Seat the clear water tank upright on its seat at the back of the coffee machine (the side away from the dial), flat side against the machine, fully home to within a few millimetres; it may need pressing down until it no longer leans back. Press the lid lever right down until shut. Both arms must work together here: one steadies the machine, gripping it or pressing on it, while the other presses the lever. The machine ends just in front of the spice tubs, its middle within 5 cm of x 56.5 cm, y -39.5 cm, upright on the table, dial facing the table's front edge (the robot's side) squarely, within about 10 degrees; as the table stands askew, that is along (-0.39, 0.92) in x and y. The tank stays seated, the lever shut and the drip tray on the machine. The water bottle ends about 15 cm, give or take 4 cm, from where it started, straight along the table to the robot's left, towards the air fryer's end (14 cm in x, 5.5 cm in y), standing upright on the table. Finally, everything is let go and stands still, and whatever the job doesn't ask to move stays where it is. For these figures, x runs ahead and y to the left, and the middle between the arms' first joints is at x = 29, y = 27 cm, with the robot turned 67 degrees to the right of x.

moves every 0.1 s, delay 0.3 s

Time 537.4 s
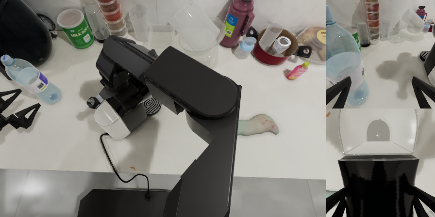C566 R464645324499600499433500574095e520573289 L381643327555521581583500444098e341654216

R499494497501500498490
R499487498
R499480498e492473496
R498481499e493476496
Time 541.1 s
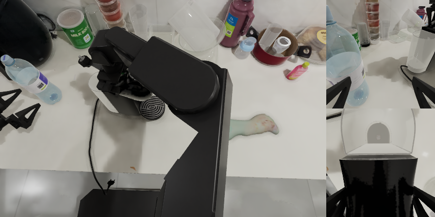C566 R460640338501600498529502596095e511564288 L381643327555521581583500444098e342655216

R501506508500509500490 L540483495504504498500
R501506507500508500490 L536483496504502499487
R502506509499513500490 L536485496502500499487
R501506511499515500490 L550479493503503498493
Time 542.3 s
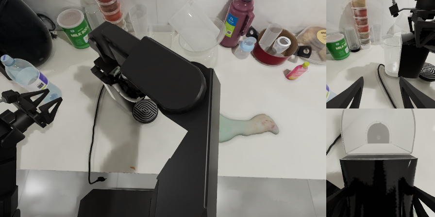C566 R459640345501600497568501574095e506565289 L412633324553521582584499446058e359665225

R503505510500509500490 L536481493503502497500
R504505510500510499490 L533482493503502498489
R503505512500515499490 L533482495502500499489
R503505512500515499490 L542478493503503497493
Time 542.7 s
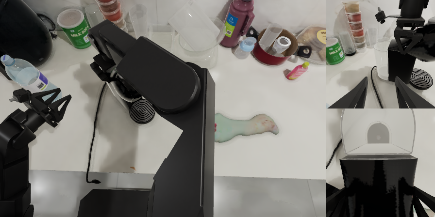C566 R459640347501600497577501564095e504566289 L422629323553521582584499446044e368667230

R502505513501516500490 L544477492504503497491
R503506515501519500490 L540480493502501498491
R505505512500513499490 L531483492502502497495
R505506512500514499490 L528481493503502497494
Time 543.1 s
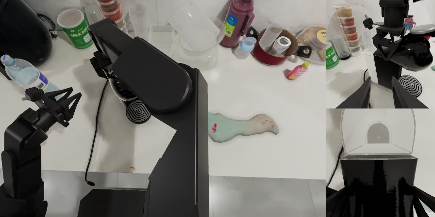C566 R458640350500600497588502548095e501567290 L433625323550521584586501448029e377669235

R505506513500519499490 L525485494502500499494
R504509516501521499490 L533482493502502498491
R504508517501522498490 L532482493503502497495
R505508515501520498490 L524484494503501497493
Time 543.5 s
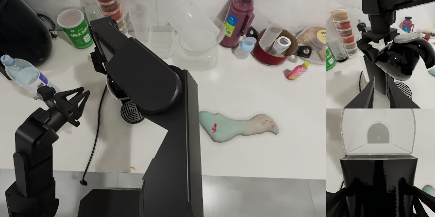C566 R457641352499600496596502529095e496570290 L442622322550521584586501449017e386670239

R506508515501517499490e483518500 L522487494502502498500
R509508511501511499490e492515501 L516488495e504496510
R510511508501507498490 L514489496e501495511
R512513505500505497490 L513491496
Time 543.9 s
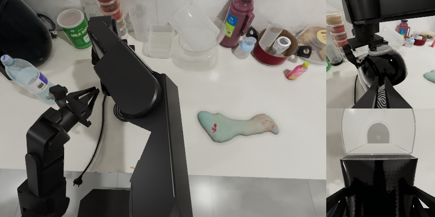C566 R455642356498600496600502505095e489573290 L451619321551520584585500448007e393669242

R510513504500504497490 L508494497
R510515503500503497490 L508494497
R510518501499502497490 L509493497
R510519501499502497490 L510493497e500496509
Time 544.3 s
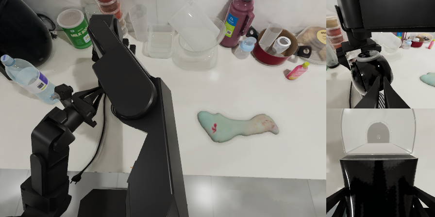C566 R455643358497600497600503500095e487576290 L454617320552519584585500447007e394668244

R510520501499502497490 L512492497e500495510
R510521500499502497490 L512493497
R510520499499502496490 L505496498
R510519499499502496490 L503497498
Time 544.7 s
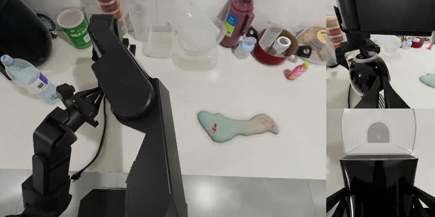C566 R455643359497600498600503499095e486576290 L457615319552518583585499447007e394667246

R510519498499502496490 L503497498
R510519498498501497490 L503497498
R510518498498501497490 L503497498
R510517498499501497490 L502498499
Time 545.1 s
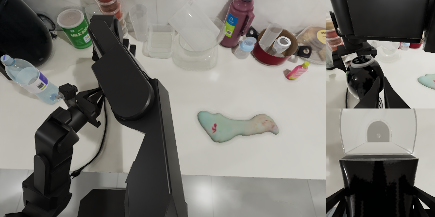C566 R455644359497600498600503498095e486577290 L458614319552518583585500447007e395667247

R508516498499501497490
R506515497498500497490
R506513498
R508513499
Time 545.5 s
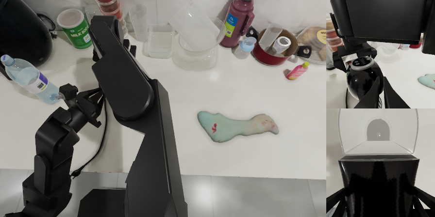C566 R456645359497600498600503498095e486577290 L458614319552518584585500447007e395667247

R507511499
R505510498
R506510499
R506510499
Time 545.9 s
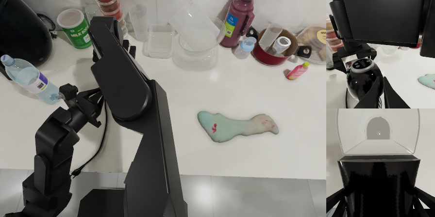C566 R455645359498600497600502499095e485577290 L458614319552518584585500447007e395667247

R506510499
R506510499
R506509499
R506509499 L496509510
R506509499 L492519519
R506510499 L489532519497499501500
R506509499 L486541515496497503500
R506510499 L490543503496498502500
R506510499 L492547497495499502500
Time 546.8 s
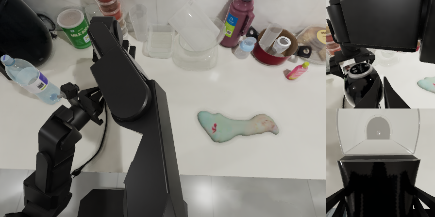C566 R455645359498600497600502499095e485577290 L458615323553513584584500446007e394667246

R506509499 L493546497496499502500
R506509499 L493545499496499503500
R506509499 L494545503495499504500
R506509499 L493544506495499504500
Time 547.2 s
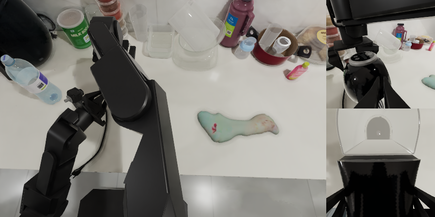C566 R455645359498600497600502499095e485577290 L457625323553512584585499447007e391670240

R506509499 L492539508496499503500
R506509498 L492535508496498503500
R505509498 L491528506496498503500
R505509498 L492523506497499502500
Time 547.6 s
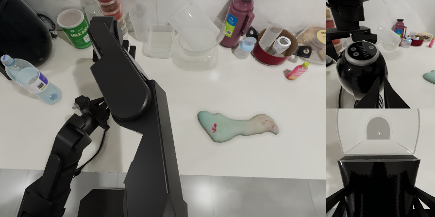C566 R455645359498600498600502499095e485578290 L458635323554513583584500446006e389671235

R505509498 L492520506497499502500
R505509498 L491521506497499503500
R505509498 L492519507497499502500
R505509498 L492518507497499502500
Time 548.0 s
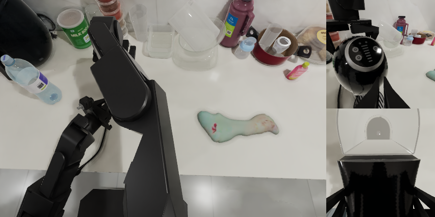C566 R455645359498600498600502499095e485578290 L458639325553514583584500446006e388672234

R505509498 L492517506498498502500
R505509498 L492518508497498502500
R504509497 L492519509497499502500
R504509497 L492519509497499502500
